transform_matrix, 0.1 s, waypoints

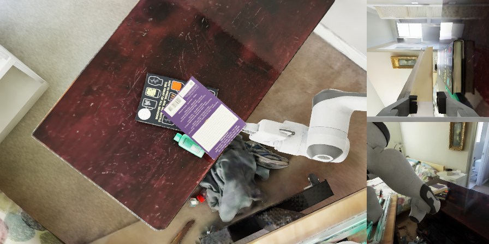R 446 56 96, 61 80 0, 0 0 -100, 24. Camera 375 269 1340, 12 -5 -99, -41 -91 0
matrix: 0.795 0.000 0.606 0.446 -0.606 0.003 0.795 0.056 -0.002 -1.000 0.002 0.096; gripper: 0.024

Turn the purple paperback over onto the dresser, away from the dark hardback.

matrix: 0.804 -0.310 0.507 0.435 -0.478 0.169 0.862 0.083 -0.353 -0.935 -0.012 0.146; gripper: 0.000
